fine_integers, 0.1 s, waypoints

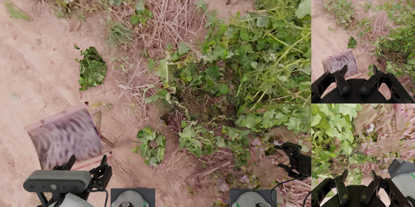R 271 -377 241, 5 32 -95, -97 -22 -13, 84. L 344 353 532, 47 1 -88, -1 -100 -1, 89. Camera 487 145 1055, 3 3 -100, -1 -100 -3
27127,-37700,24077,-22432,17539,2265,8408,34420,35272,53205,-30395,250,-7541,8933

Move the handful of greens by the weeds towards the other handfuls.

26816,-37973,19502,-21177,19261,3097,8366,34420,35272,53206,-30395,251,-7541,8934
